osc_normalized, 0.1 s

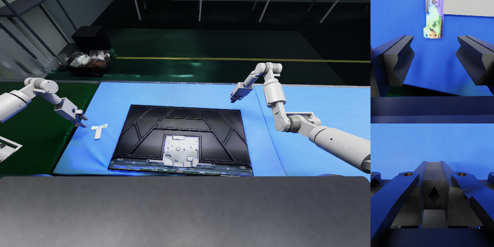R 753 -368 100, 24 3 -97, -6 -100 -5, 0. L 568 702 85, 0 0 -100, -98 -22 0, 46. Base. Camera 108 -1 841, 51 0 -86, 0 -100 0

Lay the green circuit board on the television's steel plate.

[0.000, 0.000, 0.000, 0.000, 0.000, 0.000, 1.00, -0.001, -0.007, -0.021, 0.000, 0.000, 0.000, -0.22, 0.000, 0.000, 0.000]
